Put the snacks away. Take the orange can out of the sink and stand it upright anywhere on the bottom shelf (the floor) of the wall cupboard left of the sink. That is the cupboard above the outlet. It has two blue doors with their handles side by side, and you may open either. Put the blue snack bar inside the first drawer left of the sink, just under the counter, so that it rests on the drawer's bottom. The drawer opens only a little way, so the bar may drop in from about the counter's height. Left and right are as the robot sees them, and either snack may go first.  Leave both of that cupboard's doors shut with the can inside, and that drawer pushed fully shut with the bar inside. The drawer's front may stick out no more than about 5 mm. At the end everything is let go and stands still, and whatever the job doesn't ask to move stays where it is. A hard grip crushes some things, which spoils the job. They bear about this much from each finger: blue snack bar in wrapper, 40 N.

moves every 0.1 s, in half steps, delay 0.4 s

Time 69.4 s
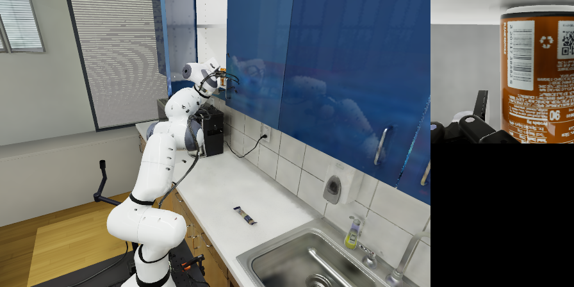C525 R517557615557516581418499557079e463590456

R504498498
hold
hold
hold
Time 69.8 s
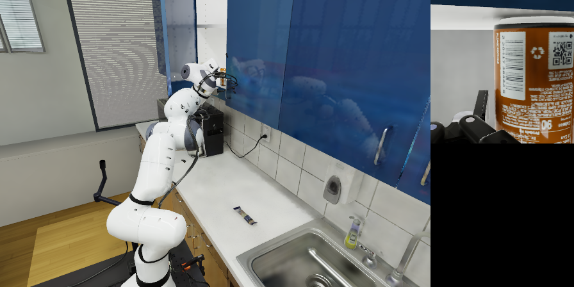C525 R516559615558517580419499558079e462590457

hold
R482500475
R464498451
R447496430
R435496411497496503500
R433498398495496506500
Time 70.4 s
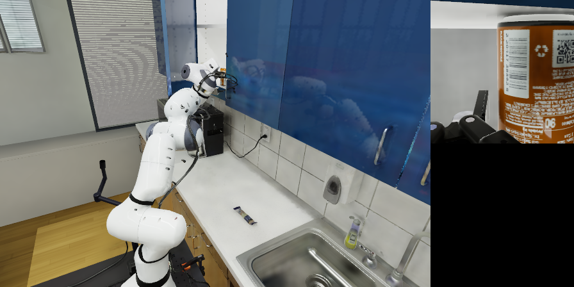C525 R516558615558516580419499559079e462589456

R431504391493494507500
R431512394493494507500
R445520412493494507500
R451526420493494507500
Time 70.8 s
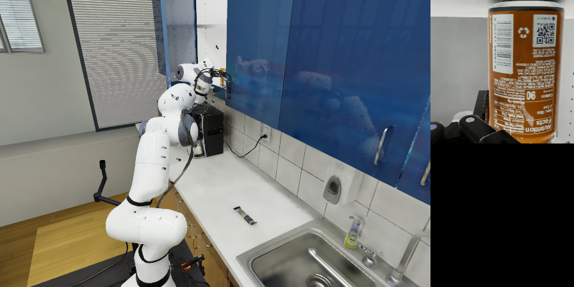C525 R510555610560513579420500560079e458582450

R458526430493496507500
R460524437493496505500
R463522442493498505500
R466520448493498505500
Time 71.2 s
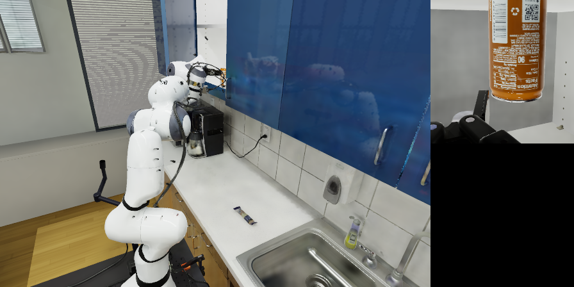C525 R502552600559513580420500560079e453571438

R471520455494498503500
R473518459494498503500
R474518460496498504500
R474518460496498504500
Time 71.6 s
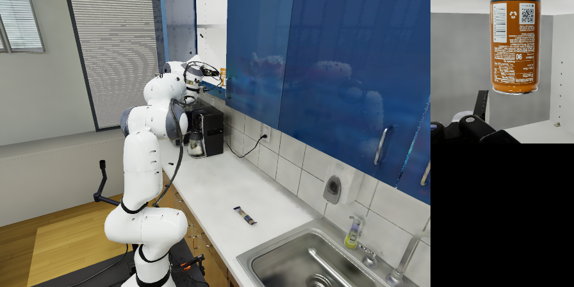C525 R498552594559514580420499559079e451567431

R473518462494496503500
R476518467494496503500
R480518471494496503500
R482518475
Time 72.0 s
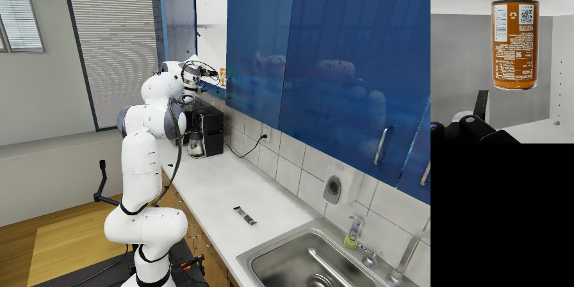C525 R496552591559514580420499560079e451566427

R483520480
R482518481
R482518481
R484516482
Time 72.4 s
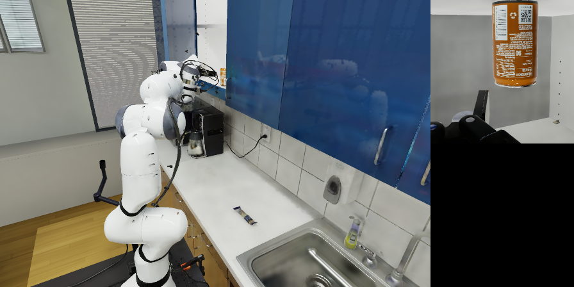C525 R495551589559515580420499559079e450565425

R491514486
R495512490
R500508497
R501504501
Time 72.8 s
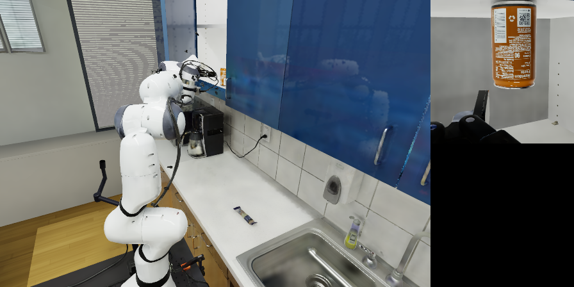C525 R494552588558515580419499559079e450564424

R502500504
R500498506
R500496506
R500496506
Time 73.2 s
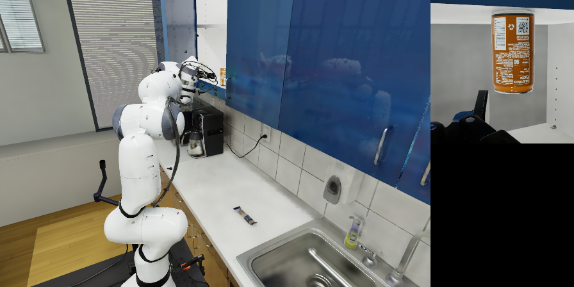C525 R493554586557517580419498558079e450563421

R502496504
R502496504
R502496504
R502496504
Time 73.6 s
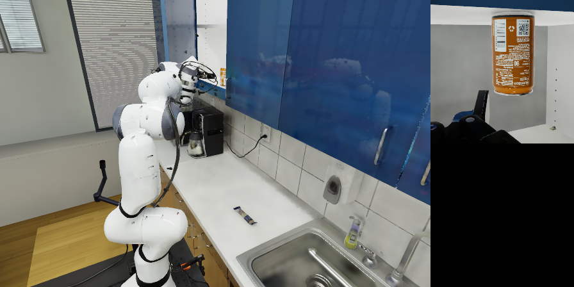C525 R493554586557517580419499558079e450563421

R495490476501502499480
R485486448504504498480
R479482422504504498482
R470486402504506501475
R464492388503506503482
R461500391503506503484
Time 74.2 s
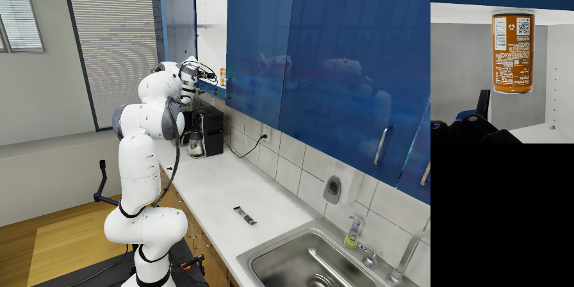C525 R493554586557517580419500558076e450563421

R447506401502506504483
R436510410503506506489
R435512422503506506492
R426512433502506504493
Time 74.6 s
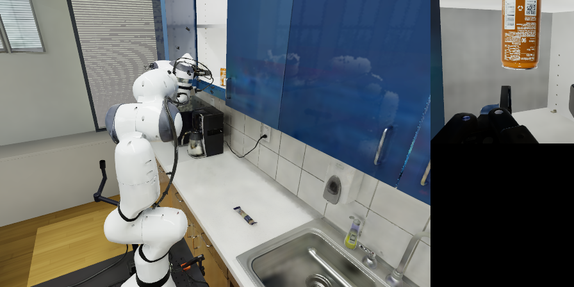C525 R489548576559513579420501560043e449560411

R421512442502506504493
R417512449502506504493
R414510452502504504493
R416510453502506504494
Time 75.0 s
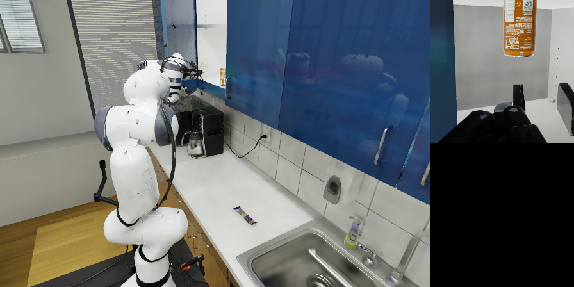C525 R480547565561512578421501561029e448559400

R418508453502506504495
R417510454502506507493
R416510456502506507493
R419512456500506508495
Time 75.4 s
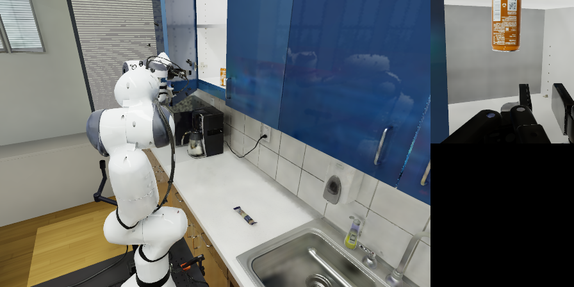C525 R466546559562512577422502563018e446558395

R416512459500506508494
R415512460500506508494
R420510466500506508500
R427508485500508508500
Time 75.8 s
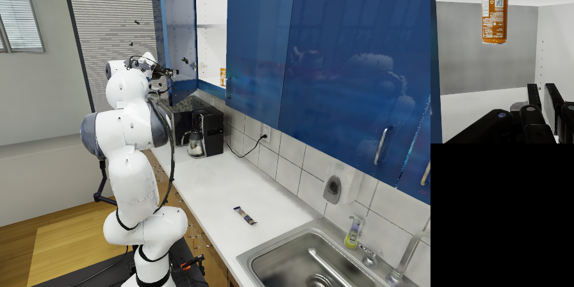C525 R452545554564511576423502564009e444558392

R434506505500508508500
R440508540500512508500
R444512571500514508490
R450512585500514508498
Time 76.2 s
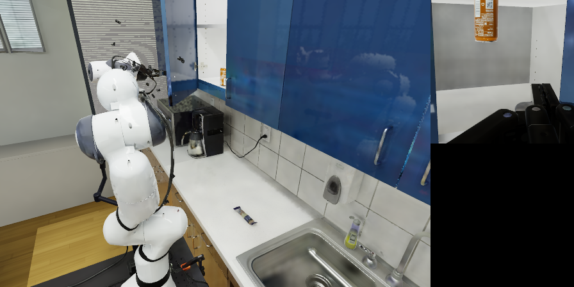C525 R439545549565511575425502566003e442559392

R467510602502514507498
R481504613502514507500
R491502608503514506500
R508500607503512506500
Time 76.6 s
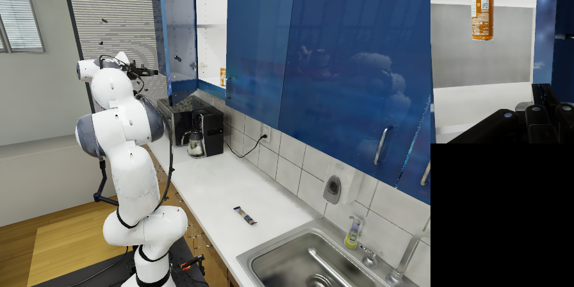C525 R430545551569511572428502569001e439559398

R521500605502510504500
R524500592500508503500
R537498569500508503500
R548498549499506501500
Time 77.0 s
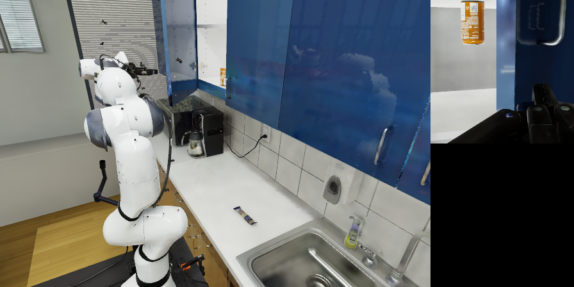C525 R428546562572512568431501573000e436561413

R566496525
R581494509500498500500
R575496503
R582500493499492501500
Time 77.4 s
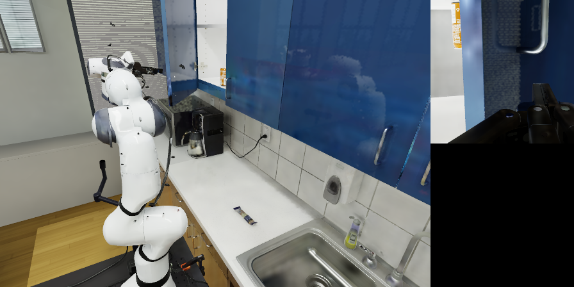C525 R432546575575513565435499576000e435566427

R593506481496492502500
R595510476496490502500
R599512474496490502500
R601514475496490502500
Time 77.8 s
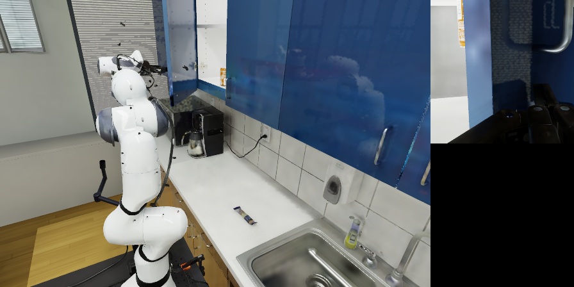C525 R441545578576512564436499576000e437566428

R599516477497490503500
R598518481497490503500
R597518485497490503500
R593518490497490503500
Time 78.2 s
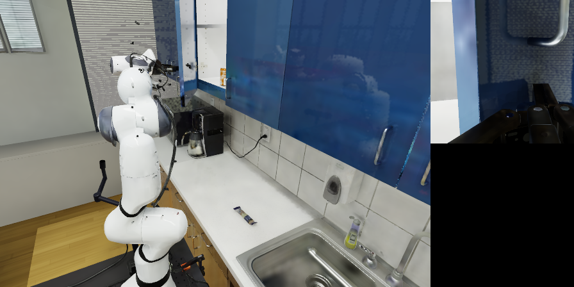C525 R457544578574511567433499574000e441563422

R593518496496490504500
R594518501496490504500
R592516505496490504500
R591514510496490504500
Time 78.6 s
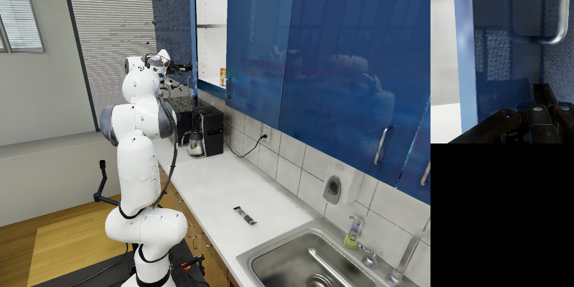C525 R472543577571511569430499572000e445562417

R590514517497490503500
R583514524499490504500
R572512531499492504500
R561510534499492504500
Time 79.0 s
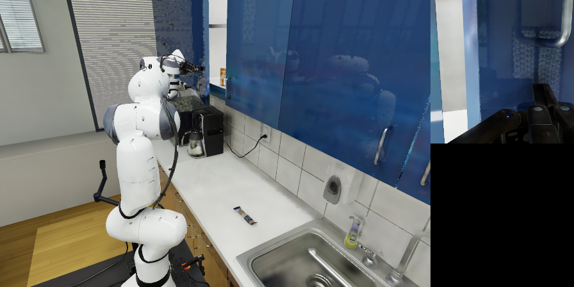C525 R484544578569511572428500569000e447561416

R537504531499494504500
R530502530500494503500
R524500527502494504500
R525500526502494504500
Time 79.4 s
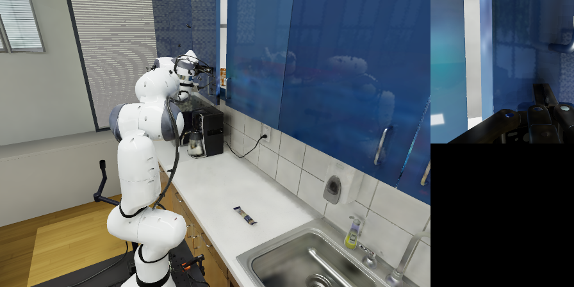C525 R499545579567512574426500567000e450562417

R525502523502494504500
R522502523500494503500
R522502523500494503500
R524502522500494503500
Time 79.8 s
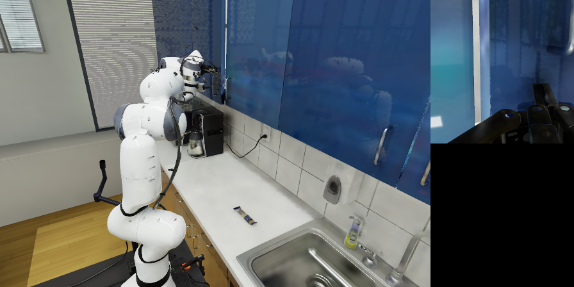C525 R503545581566512574425501566000e452563420

R522502520502494504500
R518502519
R512500516
R506500514
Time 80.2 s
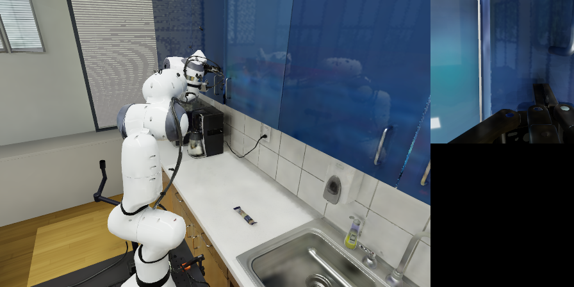C525 R506545583565513575425501566000e453564422

R502500513
R502502513
R502502513
R503502511
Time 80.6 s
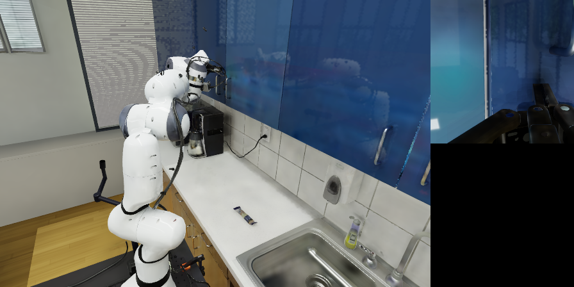C525 R509546584565513575424500565000e454564423

R503502508
R502500504
R504500501
R506500500
